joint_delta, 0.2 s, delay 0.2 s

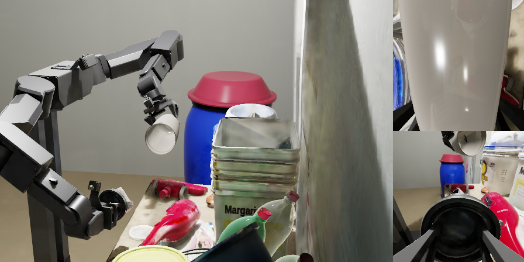R joints -72 72 109 -75 -16 53 -76, 327 -358 173, 7 99 -9, 100 -7 0, 51. L joints 106 -41 -115 136 60 19 -57, 361 90 284, 54 -30 -79, -84 -15 -52, 79. Camera 956 -1675 882, -25 91 -31, 96 27 0

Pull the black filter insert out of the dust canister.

R525502463500507508503541 L316660474437350574516459
